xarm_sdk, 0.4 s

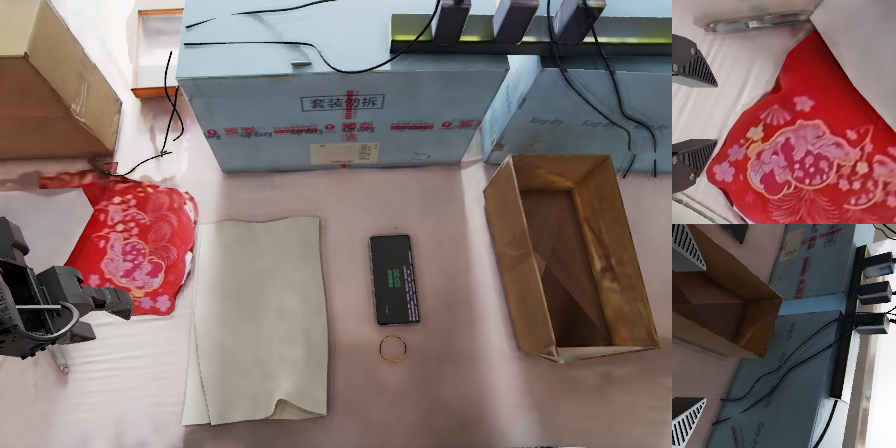R 266 -448 276, 75 31 -58, 38 -93 -1, 108. L 284 385 62, 0 0 -100, 48 -88 0, 51. Camera 156 38 762, 36 -2 -93, -5 -100 0
right.set_servo_cartesian([265.8, -448.0, 276.1, -179.3, -54.4, 21.6])
right.set_gripper_position(850)
left.set_servo_cartesian([283.9, 384.7, 62.4, 179.9, 0.1, 28.9])
left.set_gripper_position(399)

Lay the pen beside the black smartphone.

left.set_servo_cartesian([276.0, 440.3, 59.7, 180.1, -0.2, 31.9])
left.set_gripper_position(375)
